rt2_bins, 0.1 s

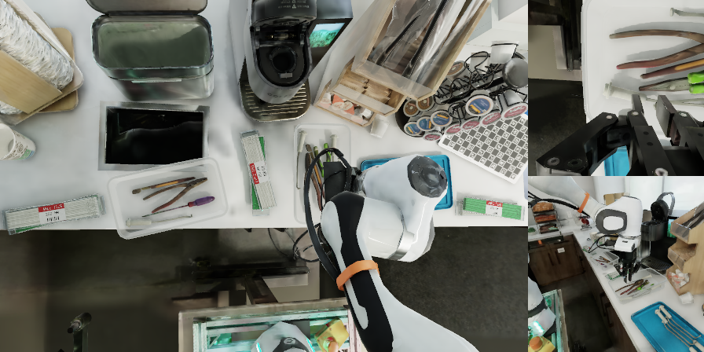R 437 -121 107, -11 1 -99, 99 -4 -11, 21. Camera 447 205 891, 6 -16 -98, -2 -99 16

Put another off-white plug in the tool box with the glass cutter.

0 129 117 128 128 127 128 193
